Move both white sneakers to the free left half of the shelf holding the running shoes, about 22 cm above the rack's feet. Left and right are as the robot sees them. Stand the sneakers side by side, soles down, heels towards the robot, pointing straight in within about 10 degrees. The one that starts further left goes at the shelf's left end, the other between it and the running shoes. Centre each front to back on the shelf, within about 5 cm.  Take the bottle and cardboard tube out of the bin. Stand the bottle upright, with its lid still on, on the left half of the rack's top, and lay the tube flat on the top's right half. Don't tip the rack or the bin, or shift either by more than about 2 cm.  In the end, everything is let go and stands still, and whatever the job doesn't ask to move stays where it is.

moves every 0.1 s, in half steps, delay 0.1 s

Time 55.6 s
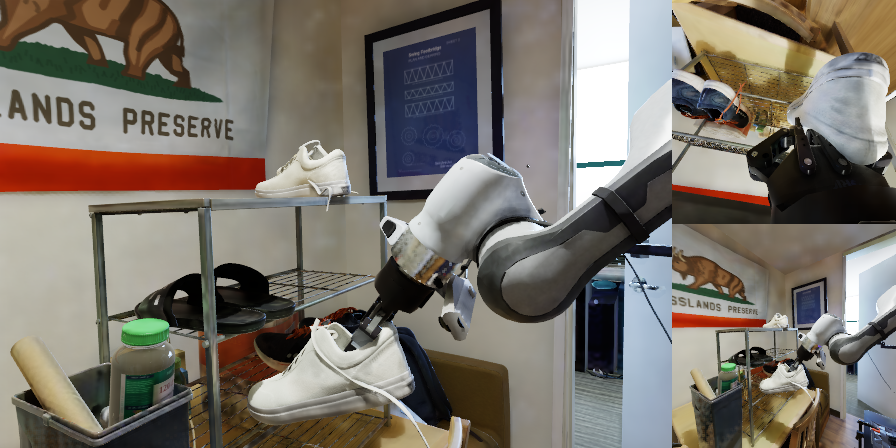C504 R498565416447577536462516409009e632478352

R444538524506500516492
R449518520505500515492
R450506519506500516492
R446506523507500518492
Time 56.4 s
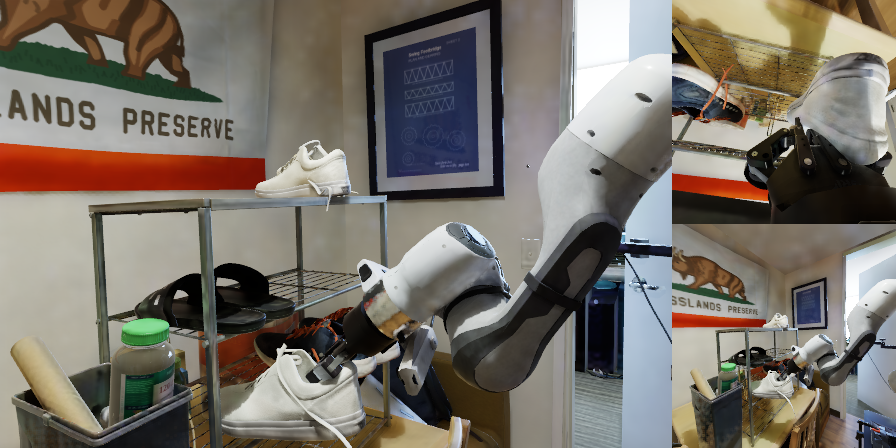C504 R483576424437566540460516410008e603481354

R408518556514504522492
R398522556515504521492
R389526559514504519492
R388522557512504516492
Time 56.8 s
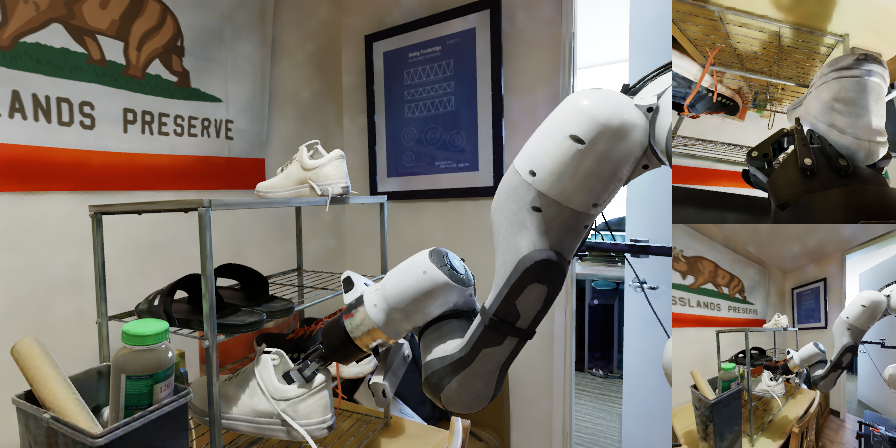C504 R472579431431558543459517411008e587488354

R387518553510502515492
R390508550509500513492
R394502549506500513492
R411494540502498511492
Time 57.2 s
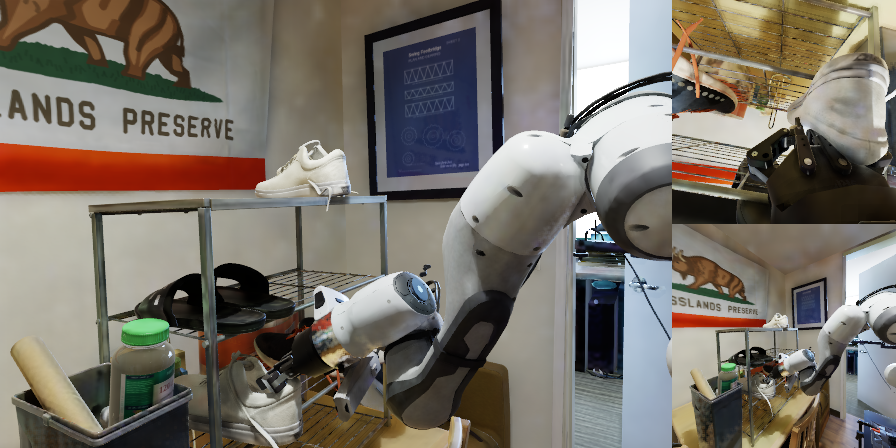C504 R459584439430554547457520412008e572498354

R427490532501498510492e461536534
R448486519499498508492
R465484509501498507492
R476482502500498506492
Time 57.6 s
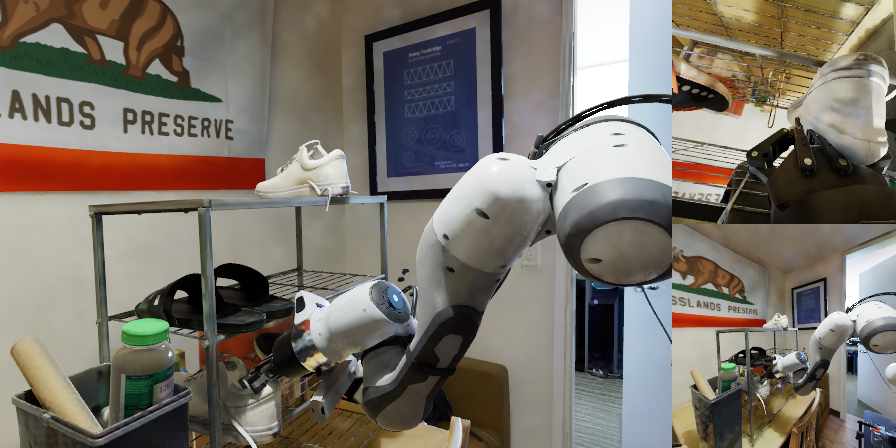C504 R451585443429552547456520412008e566503358

R479482500
R482482500
R483482502
R486484502
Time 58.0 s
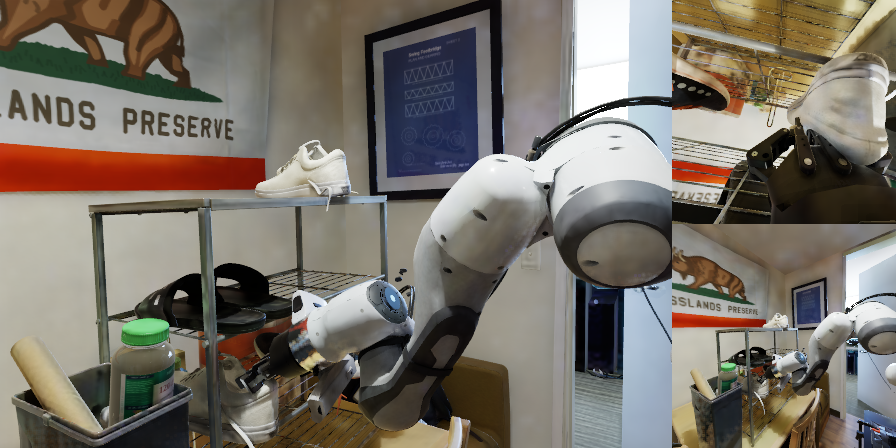C504 R450584443428551547457519412008e565503358

R490490501
R494498500
hold
hold
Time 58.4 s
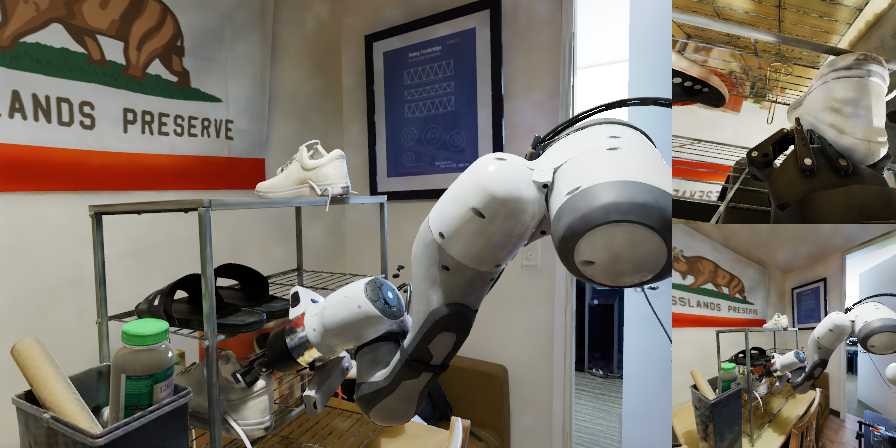C504 R448583444427550547456518412008e565503359

hold
hold
hold
hold
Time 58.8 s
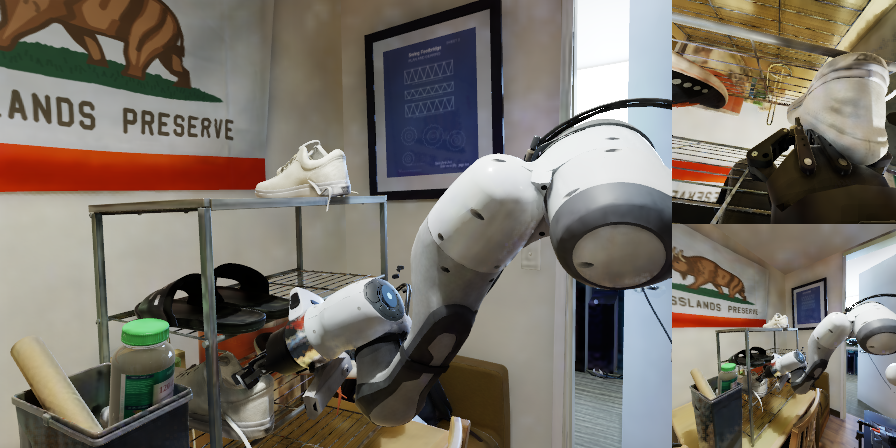C504 R448583444427551546457518412008e565504359

hold
R502506499500500497492
R500514500500500494492
R500520500501500492492
R500526503502502490492
R501520504502502490492
R500514506502502493492
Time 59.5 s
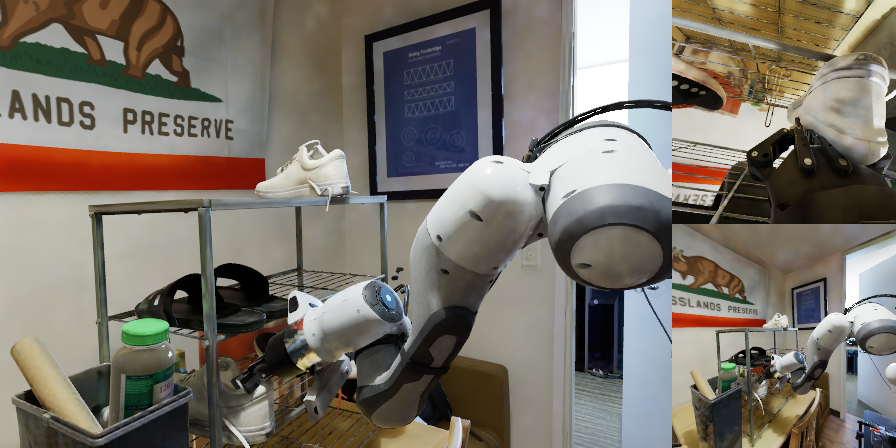C504 R448585443428552546458520411008e564504360

R500508506500502494492
R501504507
R502502506500504494516
R502502506502504496516
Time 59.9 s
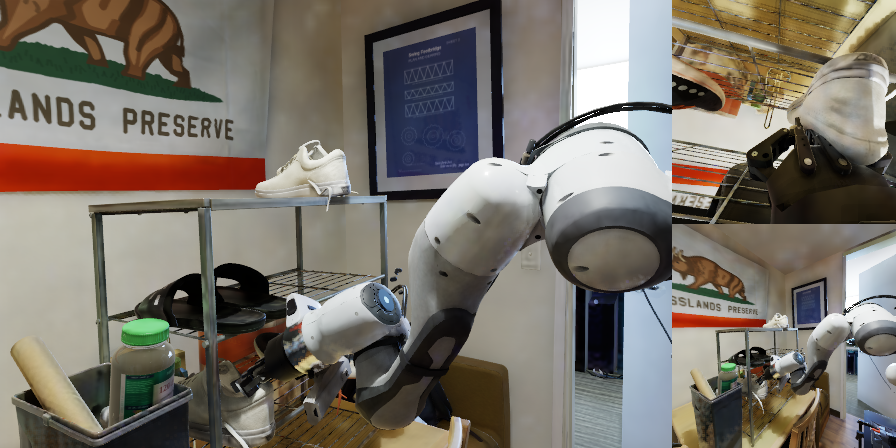C504 R448587443428553546459521411008e564505360

R501500502500502497515
R508508501499504496507
R514514501499504496500
R513514500
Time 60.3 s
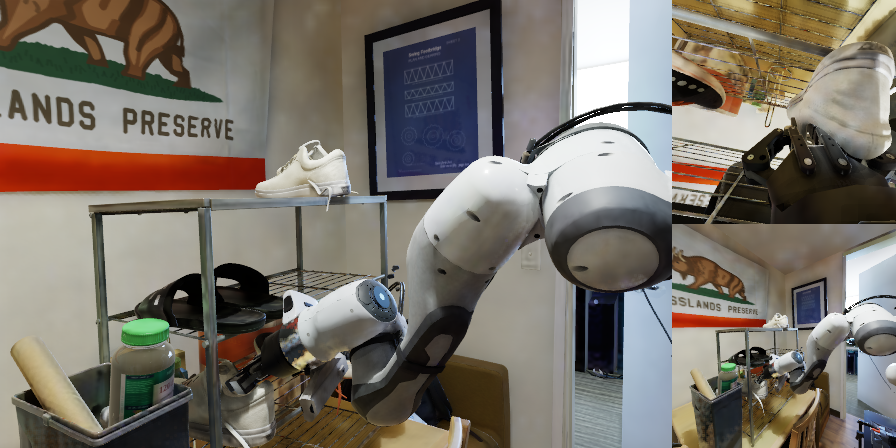C504 R447585444429552547458521412024e564504360

R510510496
R509510495
R508508493
R508506493
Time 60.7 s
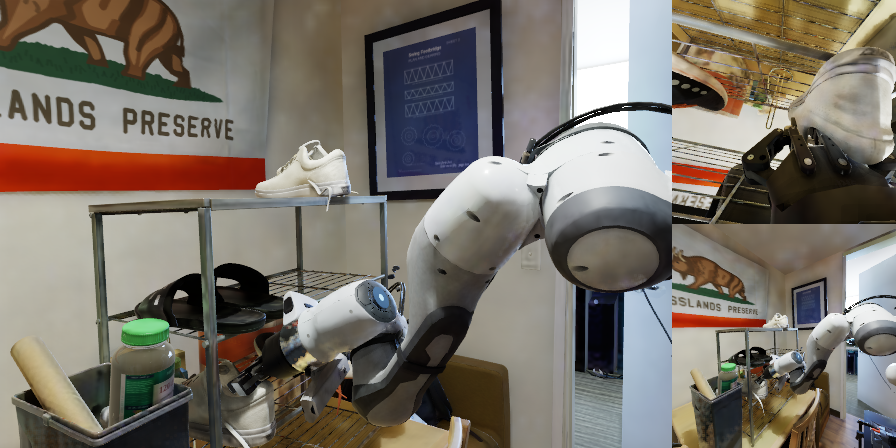C504 R448586444430553547457522412024e564504360

R503502495
R502500496
R502500496
R503500497
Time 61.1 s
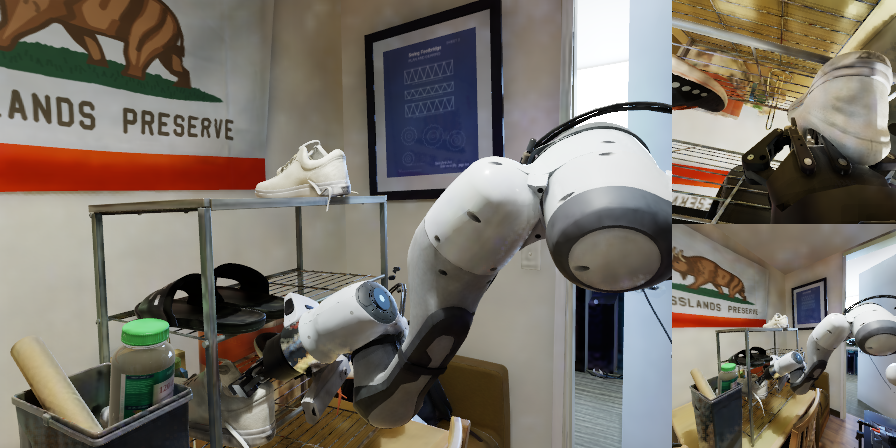C504 R448587444430554547457521412024e564504360

hold
hold
hold
hold
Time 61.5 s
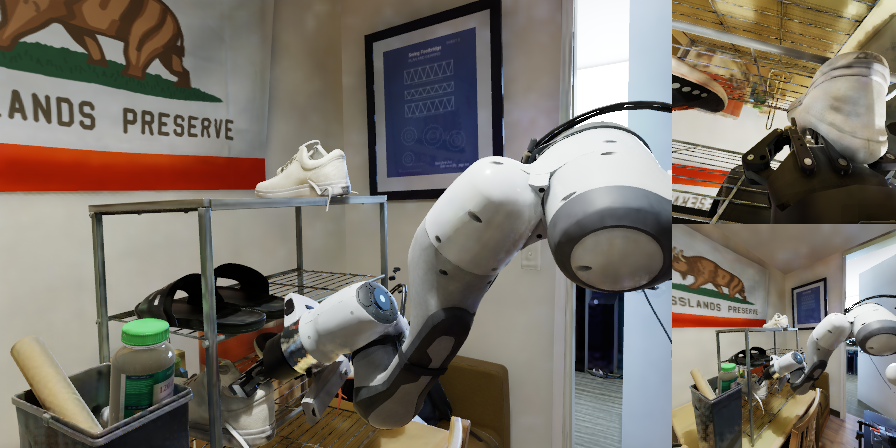C504 R448587444430554547457521412024e564504359

R512492492
R524482485
R543464471
R558446460
R580436452500502500500
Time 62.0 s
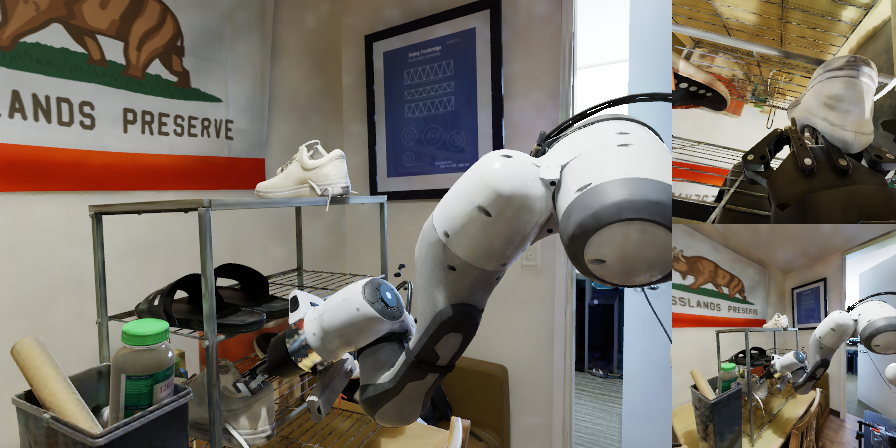C504 R451584441430554548457521412024e567502356

R596434449500504500500
R621446448499512498500
R641458449497520497500
R651452454497524497500
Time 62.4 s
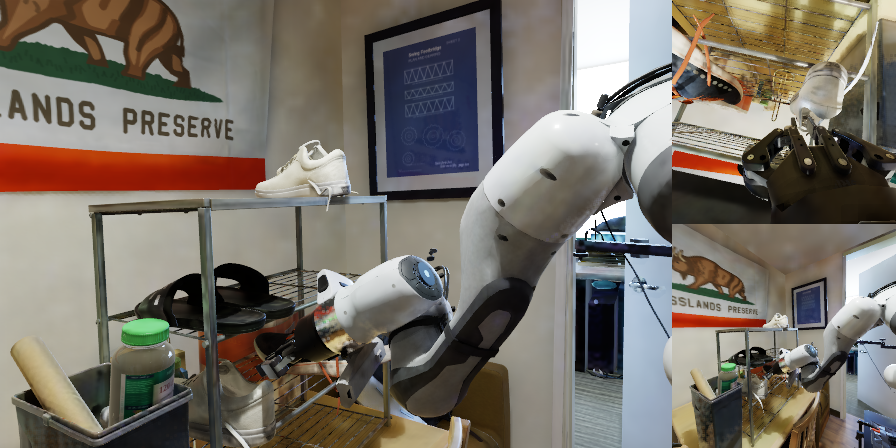C504 R465574434432552551453521415024e581494346

R652440461499524498500
R638408479500520500500
R626382496503516500500
R602352517504510502500
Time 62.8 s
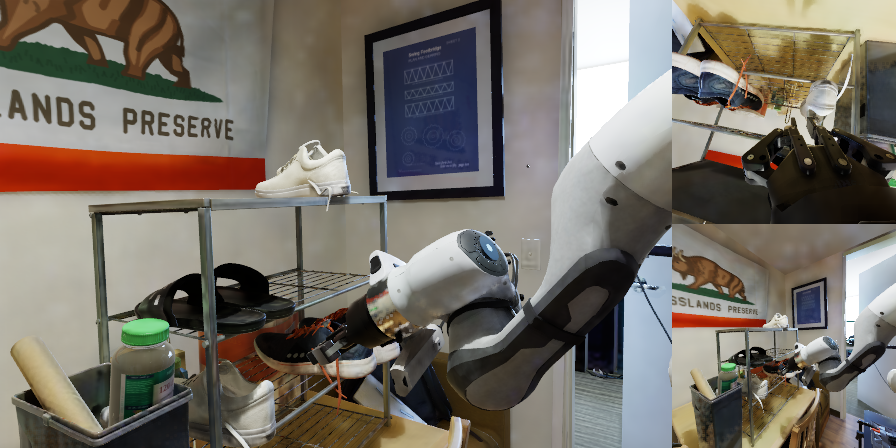C504 R488566428439555557443520420024e603487334

R584330530504506502500
R568314539503506503500
R558306542502506506500
R548296546498508510500
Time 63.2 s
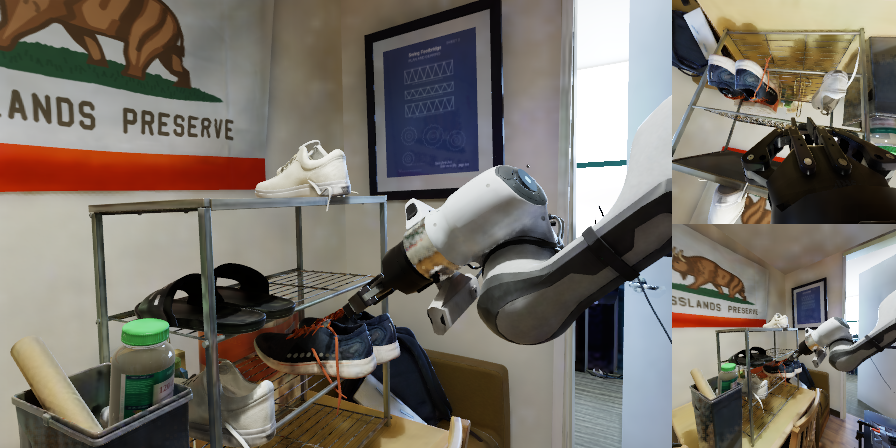C504 R502547433442557558439518422024e626483335

R542286546495510512500
R538282550487514516500
R535280549484516519500
R530278553479520521507
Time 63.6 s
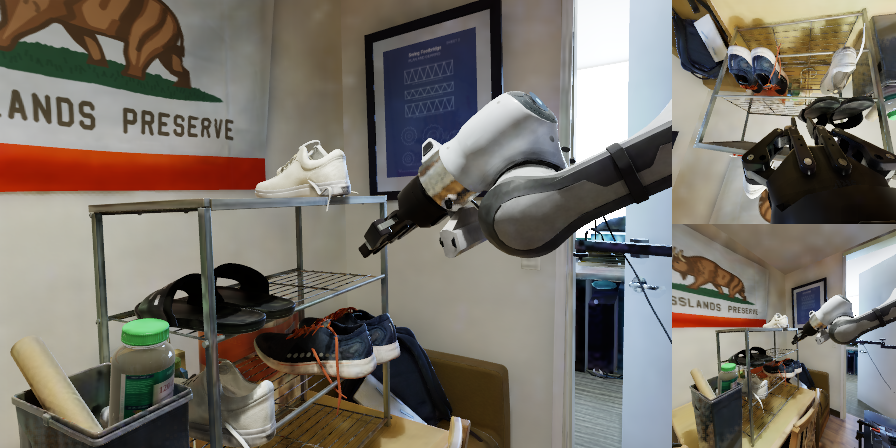C504 R510523440443558558434509426024e640483338

R528278557476522524507
R518278564474524525508
R506280571473524526500
R479294592471526525500
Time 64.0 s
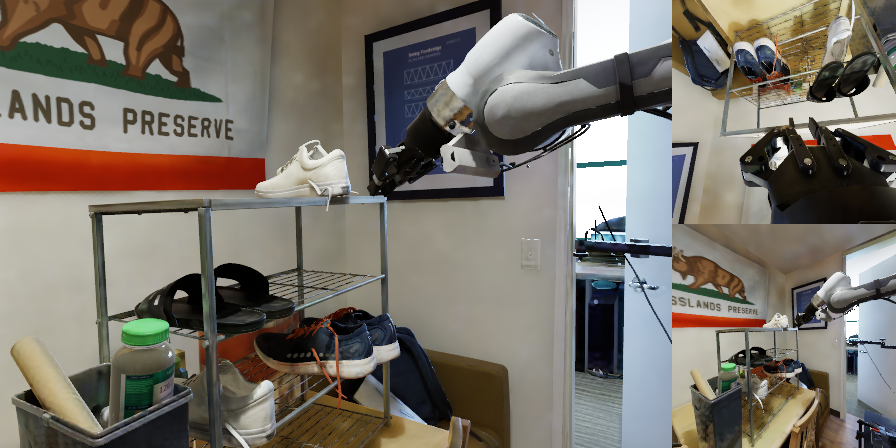C504 R515497447443561555426491433032e641482341

R455304610473526524500
R421332626479524521500
R397354634483520517500
R391386621489514515500e377488654
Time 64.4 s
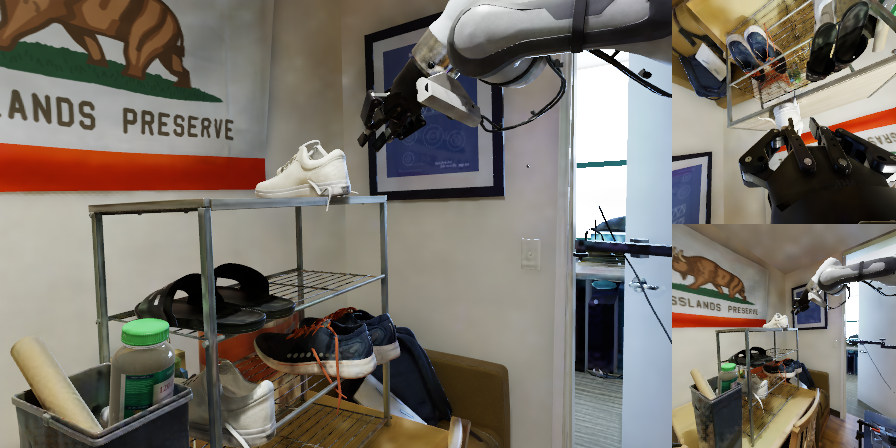C504 R509476460443564552421476444033e631478353

R399404609494512511500
R429418586499510508500
R453422562504508507500
R480424538505508506500
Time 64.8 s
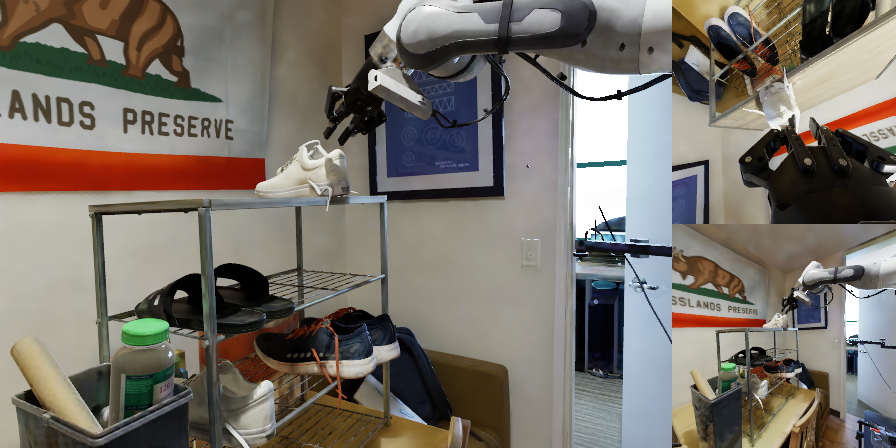C504 R494472474443566549420470447033e616477371

R500426521507508505500
R512428511507508505500
R517432507508508506500
R519436507508508506500
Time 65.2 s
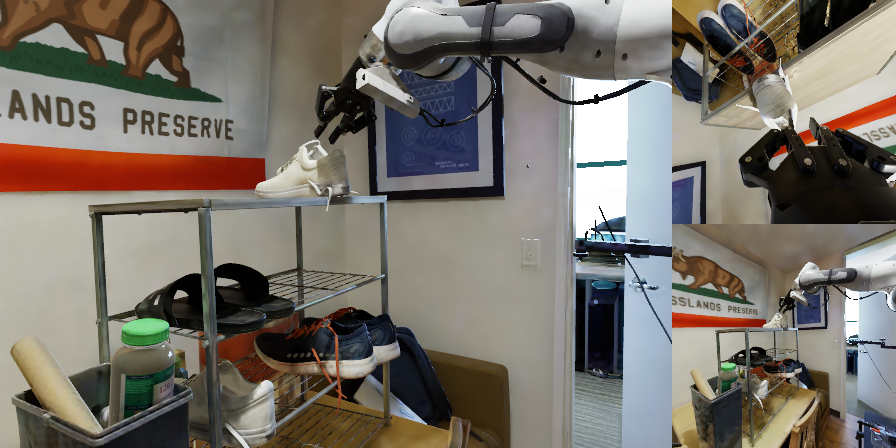C504 R490471476443566549421470448033e612478376

R519438507507508505500
R517448507507508505500
R512464505504506502500
R507482505
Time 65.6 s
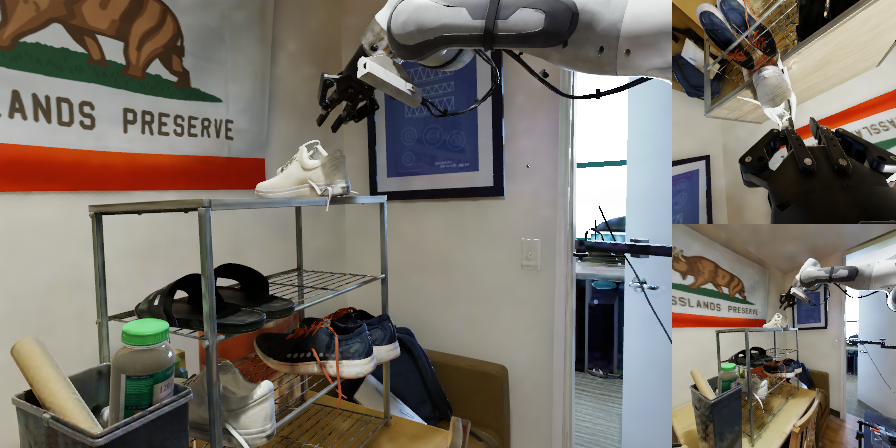C504 R492464477443563552420469449033e612478376

R504496505
R501502504
R498504504
R498504501
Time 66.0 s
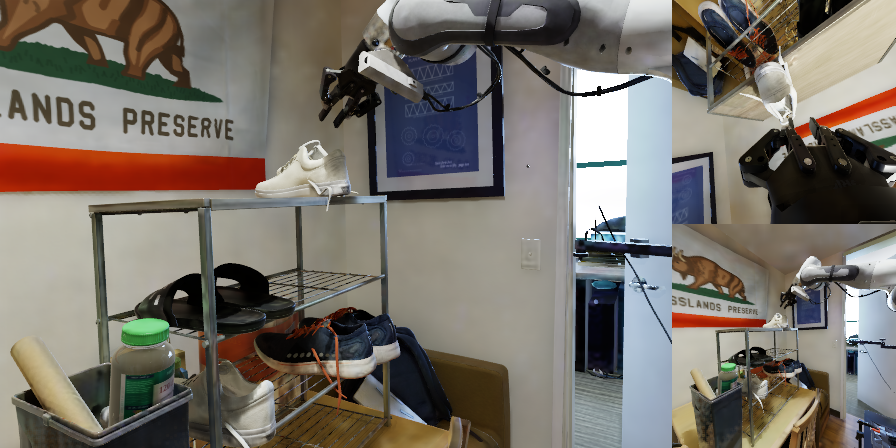C504 R493463477444563553419470450033e612478376

hold
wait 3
R491506508
R482514516
R458532537
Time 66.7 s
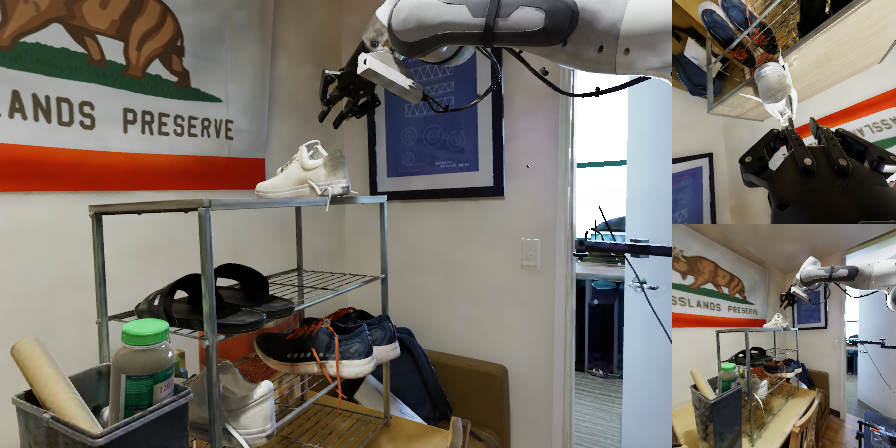C504 R492463478444563553419470450033e612478377

R438546554501502502500
R430556560
R429560559
R438560548502500506500
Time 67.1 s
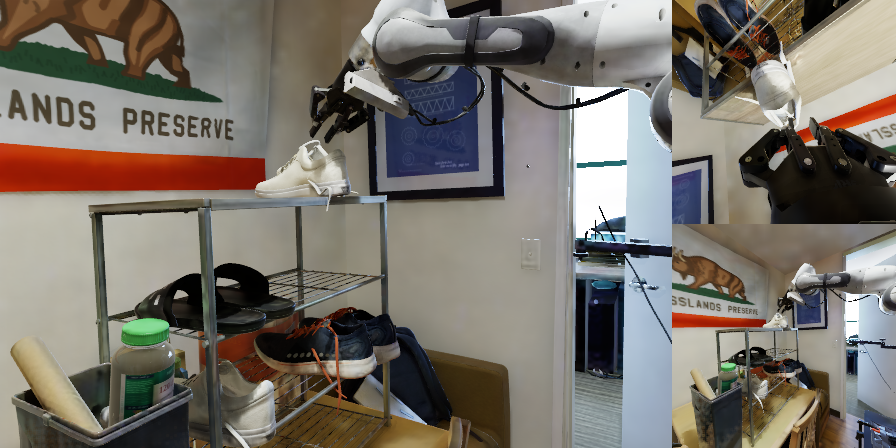C504 R486471484446565554418471451033e608480382

R448556537502500506500
R457546524502498506500
R465538514
R472530508
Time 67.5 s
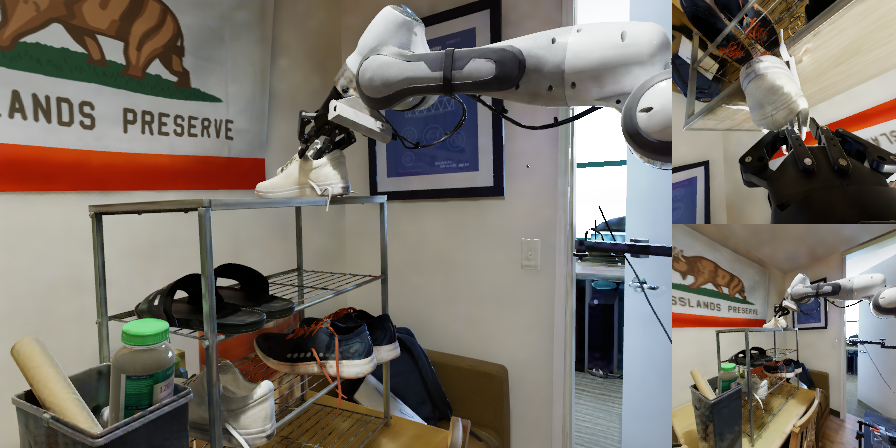C504 R480481491445564553418470451033e604482387

R479526503
R485518497
R488510495
R491506492
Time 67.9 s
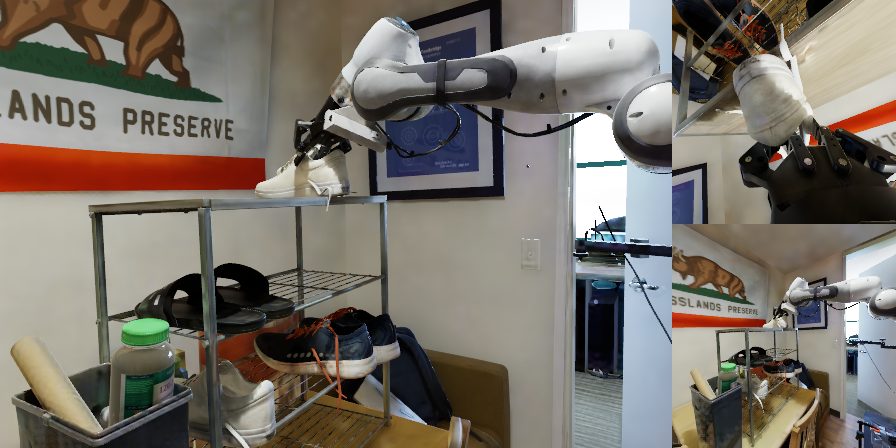C504 R478484493445564553418470451033e602483389

R492504491
R492504491503500503467
R492504491503500503467
R495506491501500502469
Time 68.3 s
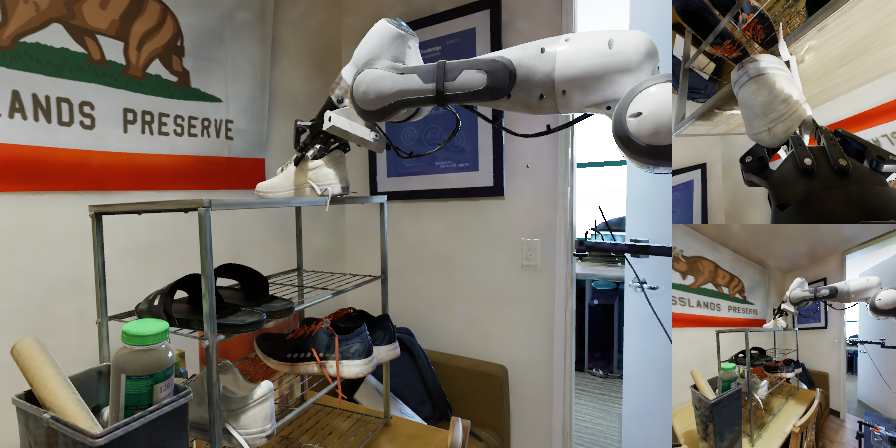C504 R477484493444563553418470451026e602483389

R500504494501500502479
R504502499501502502489
R506502498500500500491
R506502498502500499492
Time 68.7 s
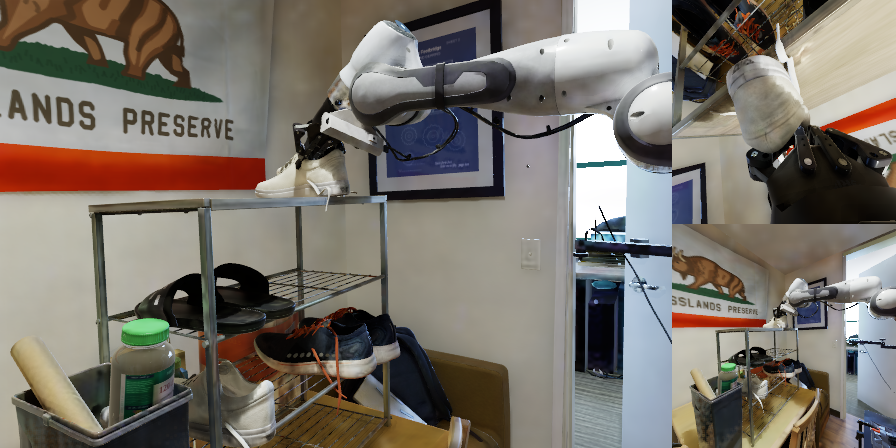C504 R476484492443562554419469450009e602483388

R504502499499500498492
R504502499
R504502499
R504502499
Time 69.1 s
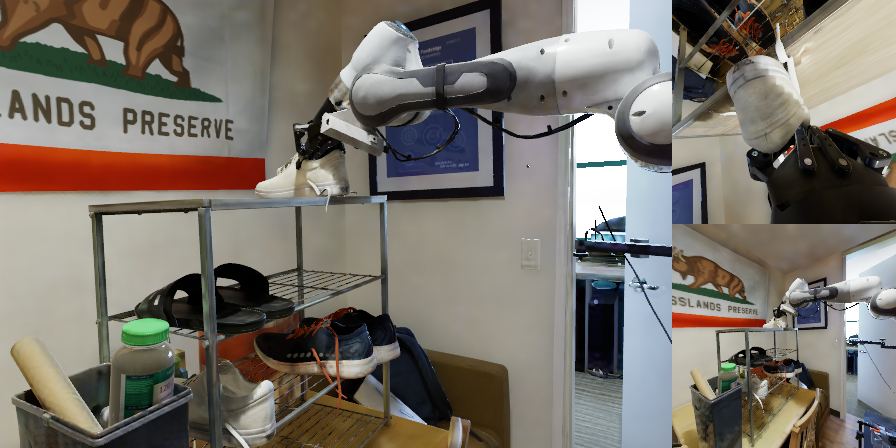C504 R476484492443562554419469450008e602483388

R504502499
R507486496
R508472493
R511442488
R513412484
R508406485
R499406490
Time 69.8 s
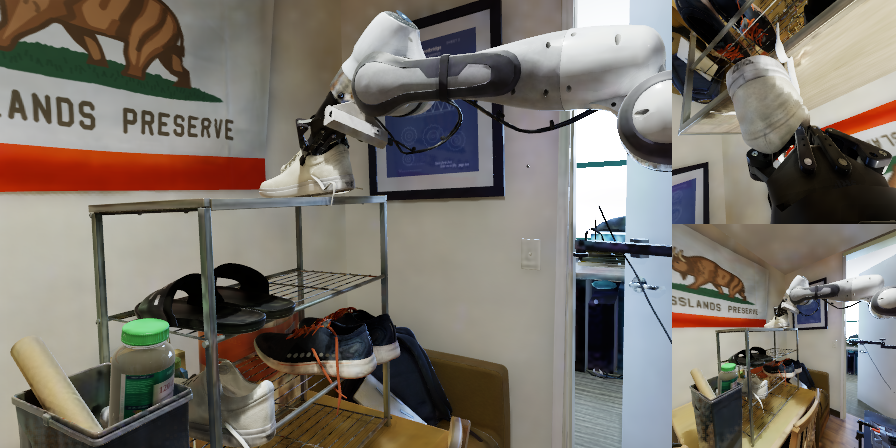C504 R479481490446565553418470452008e603482387

R492430497504498505493
R487450503504498505493
R485464507504498505493
R484468509504498505492
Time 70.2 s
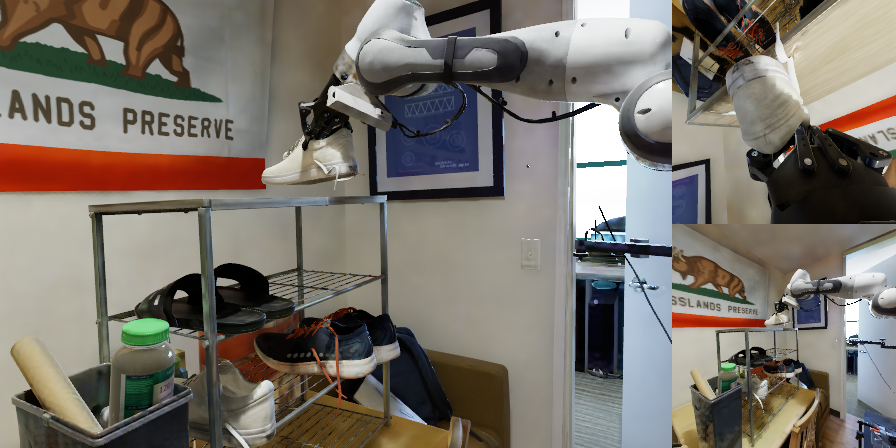C504 R480475488446565554417470452008e603482387

R485468510504498505492
R485468510504498505492
R485468510504498505492
R489466509504498505492
R494466505505498503492
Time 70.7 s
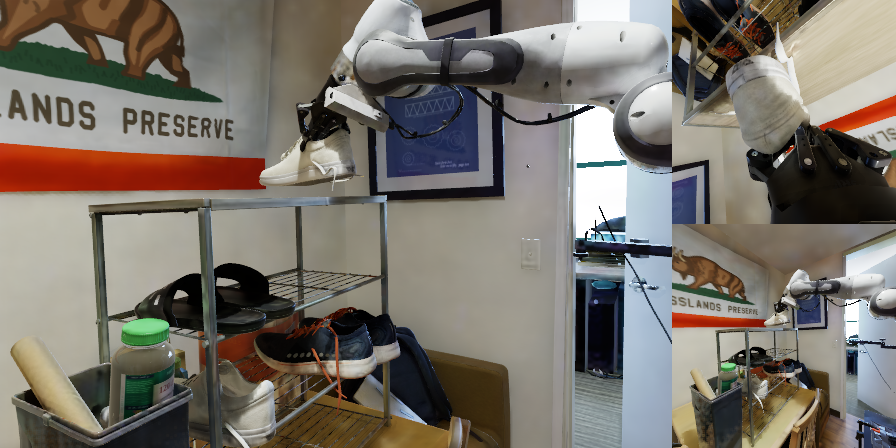C504 R479475489445565553418470452008e601483388

R498470501
R502480499
R502490496
hold
